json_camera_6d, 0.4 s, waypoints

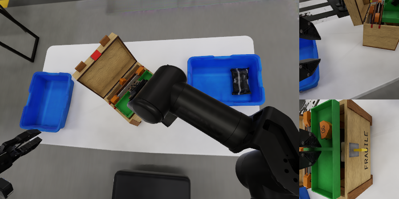R -52 -29 706, -20 -10 97, -65 75 -6, 6. L -442 144 678, 44 -40 80, -25 80 54, 38. Camera 855, -17 -24 -96
{"right": {"position": [-0.052, -0.029, 0.706], "rotation": [0.728, 0.651, 0.215, -0.655, 0.753, -0.061], "gripper": 0.006}, "left": {"position": [-0.442, 0.144, 0.678], "rotation": [0.861, 0.441, -0.254, -0.252, 0.802, 0.542], "gripper": 0.038}}

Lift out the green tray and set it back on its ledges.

{"right": {"position": [-0.050, -0.023, 0.725], "rotation": [0.727, 0.653, 0.213, -0.656, 0.752, -0.066], "gripper": 0.000}, "left": {"position": [-0.442, 0.144, 0.678], "rotation": [0.861, 0.441, -0.253, -0.252, 0.802, 0.541], "gripper": 0.038}}
